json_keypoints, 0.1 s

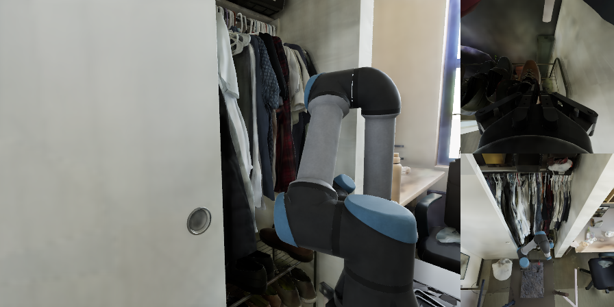R 440 -365 -21, 70 -3 -71, 0 -100 3, 8. Camera -166 480 403, 80 -59 -11, -60 -80 -3
{"arm": {"points": [355.8, -362.0, 64.3, 440.4, -350.9, -21.3, 440.3, -379.3, -20.4]}}

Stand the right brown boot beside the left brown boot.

{"arm": {"points": [306.5, -340.7, 124.5, 390.9, -331.7, 39.0, 391.3, -351.7, 39.6]}}
